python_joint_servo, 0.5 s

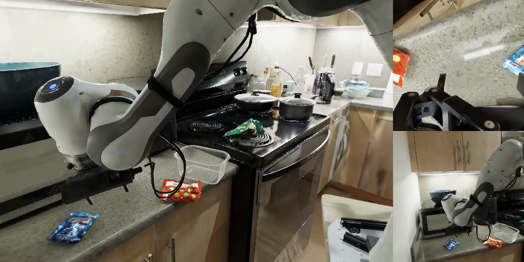R joints 14 39 -1 -96 -34 132 83, 682 79 86, 12 -40 -91, 72 67 -19, 88. Camera 254 519 475, 36 -87 -34, -93 -38 0
arm.servo_j([0.244, 0.679, -0.015, -1.673, -0.586, 2.304, 1.447])
arm.gripper.move(0.088)

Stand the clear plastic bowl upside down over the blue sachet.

arm.servo_j([0.395, 0.410, -0.146, -2.153, -1.047, 2.382, 1.520])
